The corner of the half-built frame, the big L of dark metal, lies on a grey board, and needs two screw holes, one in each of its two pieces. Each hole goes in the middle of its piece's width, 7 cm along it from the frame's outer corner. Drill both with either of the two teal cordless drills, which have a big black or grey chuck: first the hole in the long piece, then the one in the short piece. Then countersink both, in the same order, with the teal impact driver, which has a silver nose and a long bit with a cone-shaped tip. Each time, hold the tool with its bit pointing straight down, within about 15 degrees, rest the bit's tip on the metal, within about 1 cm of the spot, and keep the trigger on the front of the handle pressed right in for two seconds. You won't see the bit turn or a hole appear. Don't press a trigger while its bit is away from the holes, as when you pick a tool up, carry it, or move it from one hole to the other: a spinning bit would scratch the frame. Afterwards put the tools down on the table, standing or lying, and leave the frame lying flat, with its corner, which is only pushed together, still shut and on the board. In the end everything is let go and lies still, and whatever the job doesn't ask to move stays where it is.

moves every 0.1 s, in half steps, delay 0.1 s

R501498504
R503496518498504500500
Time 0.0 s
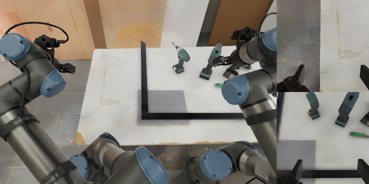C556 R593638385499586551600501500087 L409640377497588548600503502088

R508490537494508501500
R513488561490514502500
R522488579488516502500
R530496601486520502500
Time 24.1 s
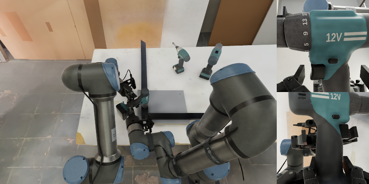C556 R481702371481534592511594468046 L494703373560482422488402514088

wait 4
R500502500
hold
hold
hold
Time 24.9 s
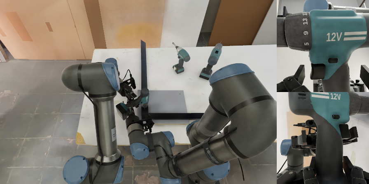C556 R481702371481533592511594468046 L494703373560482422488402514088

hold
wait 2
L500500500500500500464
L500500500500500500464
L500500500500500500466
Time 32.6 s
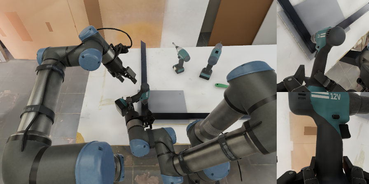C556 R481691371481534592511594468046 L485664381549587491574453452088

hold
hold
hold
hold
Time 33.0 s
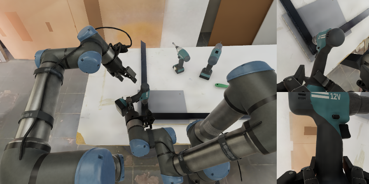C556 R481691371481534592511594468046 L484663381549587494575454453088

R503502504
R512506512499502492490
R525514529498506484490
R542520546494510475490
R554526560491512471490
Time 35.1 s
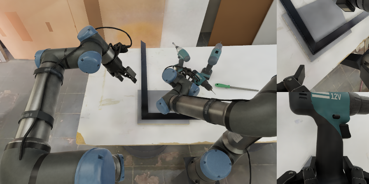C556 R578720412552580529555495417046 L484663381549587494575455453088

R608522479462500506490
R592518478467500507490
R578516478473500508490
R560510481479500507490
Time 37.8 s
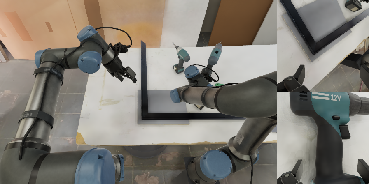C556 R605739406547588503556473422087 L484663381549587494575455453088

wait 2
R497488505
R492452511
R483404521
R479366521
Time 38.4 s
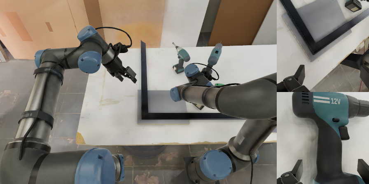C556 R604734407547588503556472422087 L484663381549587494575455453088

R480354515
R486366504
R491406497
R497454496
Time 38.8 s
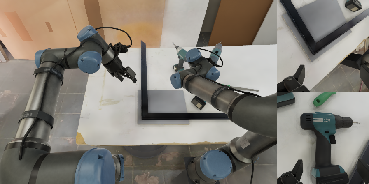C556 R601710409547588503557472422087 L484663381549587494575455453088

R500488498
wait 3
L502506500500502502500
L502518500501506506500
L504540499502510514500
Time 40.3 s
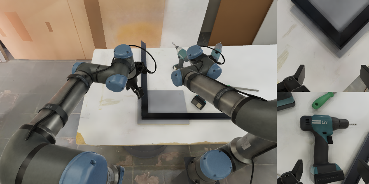C556 R601707409547588503557473422087 L489693380509600501568495427088

L533584493537528545500
L539570488541528542500
L540554482545528540500
L542538473548526537500
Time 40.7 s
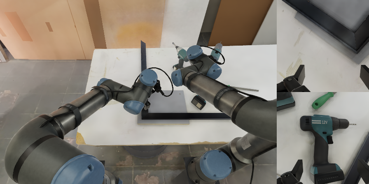C556 R601707409547588503557473422087 L495707379483595526551531420088

L541522463552524532500
L539508453553524526500
L536496446552522520500
L529484437549520517500
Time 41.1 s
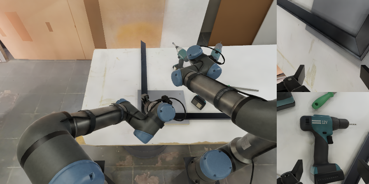C556 R601707409547588503557473422087 L503710372473576559529565430088

L522474432548516511500
L513468429546514507500
L507466430543512503500
L500466435537510502500
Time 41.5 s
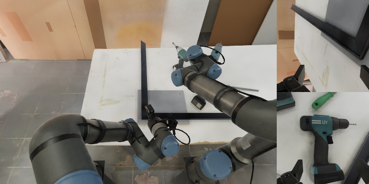C556 R601707409547588503557473422087 L507705360476553581518585450088

L495468442531510501500
L493474453524508498500
L492480463518506499500
L495488479512502498500
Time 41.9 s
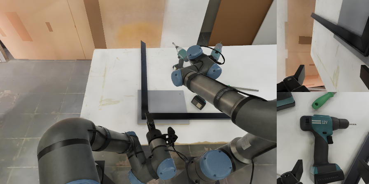C556 R601707409547588503557473422087 L507700350481536591516593466088

L496496490
hold
hold
hold
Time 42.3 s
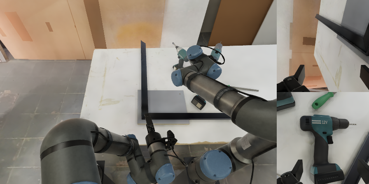C556 R601707409547588503557473422087 L506699348482533593516594470088

hold
R492498513501500496500
R469490549506502487500
R434484597512504476500
R396482638519504467500
R359486660526500461500
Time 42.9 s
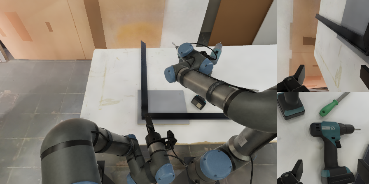C556 R593704420555583507552471420087 L506699348482533593516594470088

R325492665534496460500
R307498653539492462500
R308506629538490468500
R335510594533488477500
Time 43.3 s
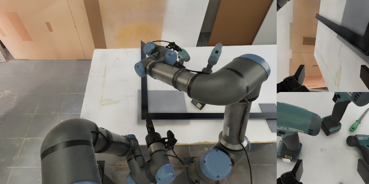C556 R562702449573564524548477415087 L506699348482533593516594470088

R387512556522492486500
R449508522509496495500
R485506506
R498504500
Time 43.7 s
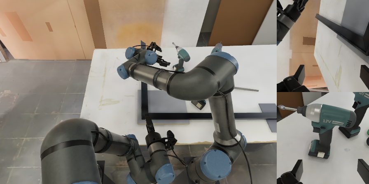C556 R544703459577554535550484415087 L506699348482533593516594470088

hold
hold
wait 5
R540530524507506491500
R635594572518520473500
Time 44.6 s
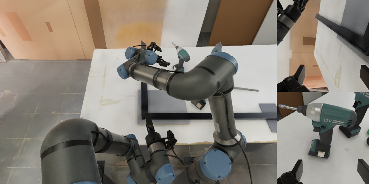C556 R544704460577553535550484415087 L506699348482533593516594470088

R721652605528528457500
R665612574519520469500
R614578541513510480500
R543528514505502493500
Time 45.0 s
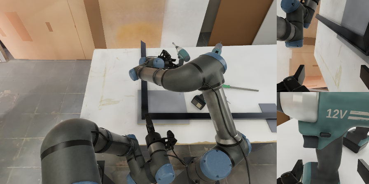C556 R573724473590533530536487408087 L506699348482533593516594470088

R534522511503502493500
hold
hold
hold
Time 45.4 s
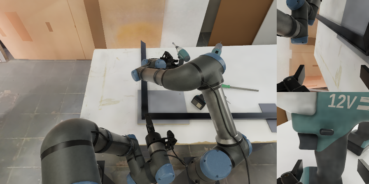C556 R578728475591530529534487407087 L506699348482533593516594470088

hold
R498498500502500500460
R498498500502500500460
R500500500500500500460
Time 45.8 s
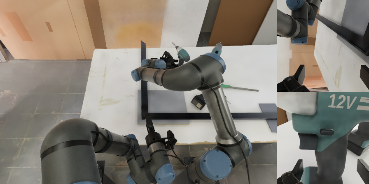C556 R578728475591529529534487407077 L506699348482533593516594470088

R500500500500500500460
R500500500500500502460
R500500500500500502460
R502500500500500500460
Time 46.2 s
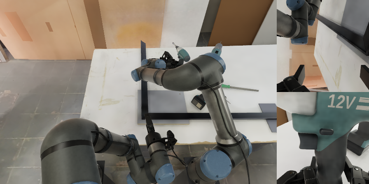C556 R578728475591529530534488407044 L506699348482533593516594470088

R502500498500500500460
R502492498500500500460
R500484500
R502472500496510499490
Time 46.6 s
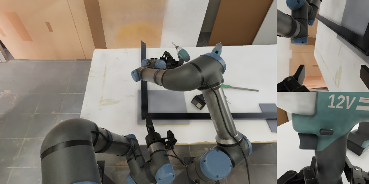C556 R578727475591530530535487407044 L506699348482533593516594470088

R500464500493520497490
R500462502491526497490
R502470498491526497490
R502468498490526498490
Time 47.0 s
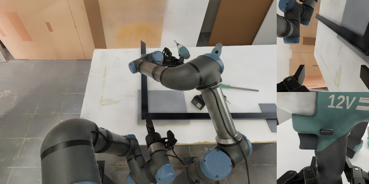C556 R578722474594530517523482404044 L506699348482533593516594470088

R502468498489526496490
R502468498489526496490
R502468498491526495490
R502468498491526497490
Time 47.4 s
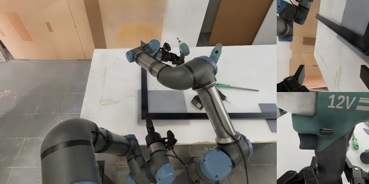C556 R578716474596528499507475403044 L506699348482533593516594470088

R502468498490526498490
R502480500494516499490
R502492500498508498490
hold
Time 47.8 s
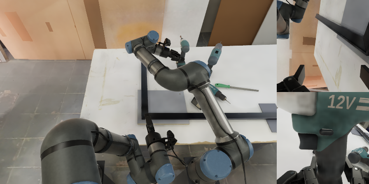C556 R578712474595527485493470405044 L506699348482533593516594470088

R502496500
hold
hold
R500496502
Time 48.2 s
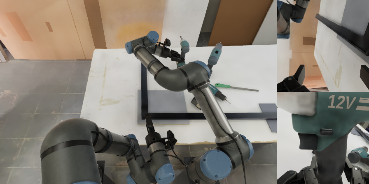C556 R578712474595526485493470405044 L506699348482533593516594470088

R500496502
hold
hold
hold
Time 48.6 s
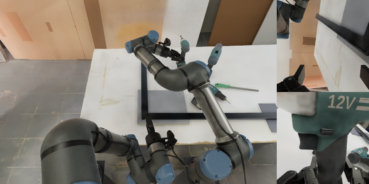C556 R578711474595526485493471405044 L506699348482533593516594470088

hold
R497502494498500500490
R490504477490502502490
R477506455481506505490
R463502429471512507490
R451502406463516510490
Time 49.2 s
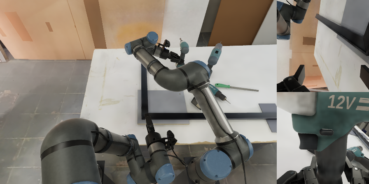C556 R576713469594526480491463408044 L506699348482533593516594470088

R439502384455520511490
R429498367450522514490
R418490353446526515490
R411482342442528517490
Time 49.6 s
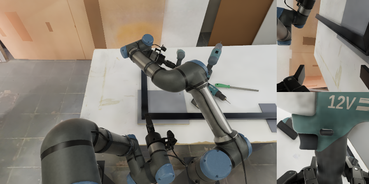C556 R565714447589524461483437424044 L506699348482533593516594470088

R402474335440532519490
R395468330441534521490
R389460331443538521490
R383454334445540521490
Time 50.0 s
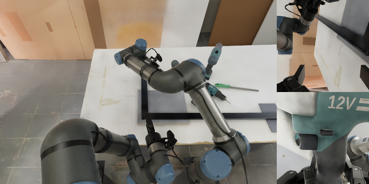C556 R547710417576514436480412457044 L506699348482533593516594470088

R380452340448542520490
R379450349453544521490
R381452361459544521490
R383454374465544520490
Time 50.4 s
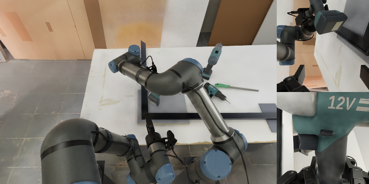C556 R526702388554499416486401493044 L506699348482533593516594470088

R389458388470540517490
R398464403476538516490
R410470417482534513490
R423476433488532512490
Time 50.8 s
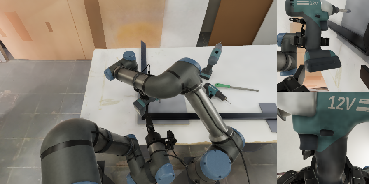C556 R506695368532487406498401513044 L506699348482533593516594470088

R437482447491526509490
R451486461493518507490
R470492476496510503490
R486494488
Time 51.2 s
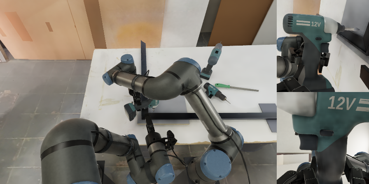C556 R495693359518482403505402519044 L506699348482533593516594470088

R497496496
R500496498
R498496498
R498496498
R498496498
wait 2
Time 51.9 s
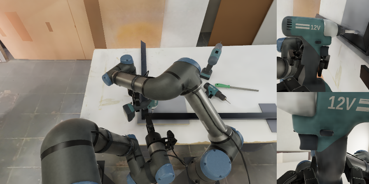C556 R494692358517482403506402519044 L506699348482533593516594470088

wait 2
R502522500
R508562497
R512582496
R510556496
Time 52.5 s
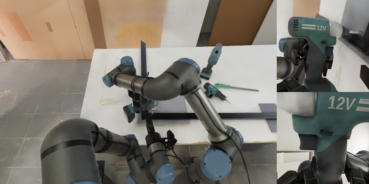C556 R495698358517483403506402518044 L506699348482533593516594470088

R506520501
R502504500
R502504502
R502504500
R502504500
R502504500
hold
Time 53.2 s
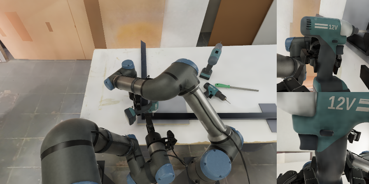C556 R496703357517482403506402519044 L506699348482533593516594470088

hold
hold
hold
hold
R500502500
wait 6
L498508525503490506500
L486528581510468515500
L474548632516450524500
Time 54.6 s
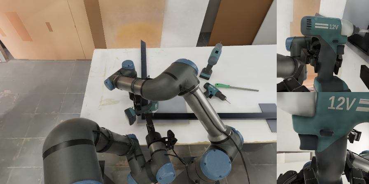C556 R496703357517482403506402519044 L506700350478531592515595471088

L472548622516456522500
L484526563508478513500
L495506517505494503500
hold
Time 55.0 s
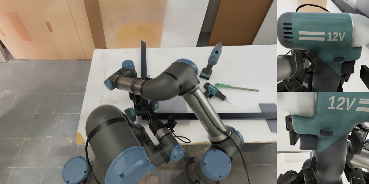C556 R496703357517482403506402519044 L502707367455521587509598481088

hold
hold
hold
L500500500500500500465
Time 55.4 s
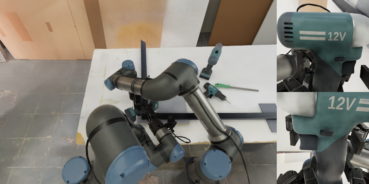C556 R496703357517482403506402519044 L502706368455520587510598482088

L500502500500500500465
L500500500500500500468
L500500500500500500483
hold
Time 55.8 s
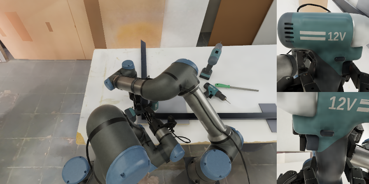C556 R496703357517482403506402519045 L502706368454520587510598482058

hold
hold
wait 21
L500500500500500500530
L500500500500500500530
